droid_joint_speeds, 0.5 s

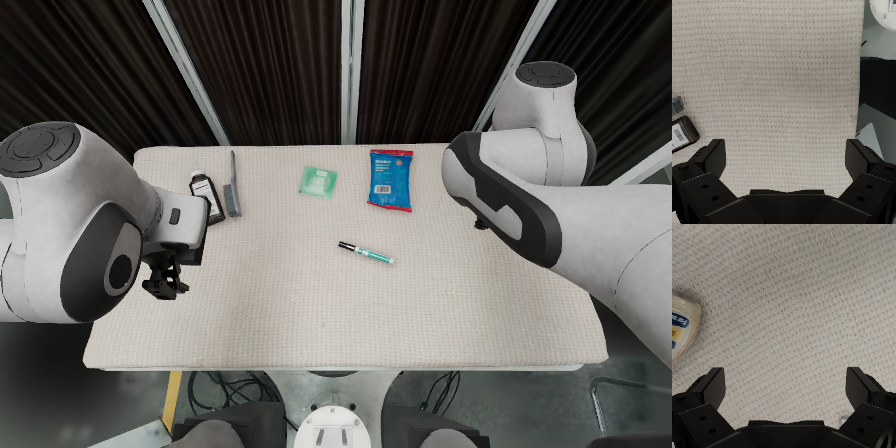R joints -6 1 3 -128 -9 123 69, 497 -306 217, -10 -13 -99, -92 38 4, 85. L joints 1 -40 -1 -153 -1 113 45, 336 249 305, 0 -1 -100, -100 -1 0, 85. Camera 163 -11 886, 39 2 -92, 4 -100 0

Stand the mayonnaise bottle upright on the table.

[0.06, 0.99, -0.09, 1.13, -0.15, -0.32, 0.56, 0.00, 0.00, 0.00, 0.00, 0.00, 0.00, 0.00, 0.00, 0.00]
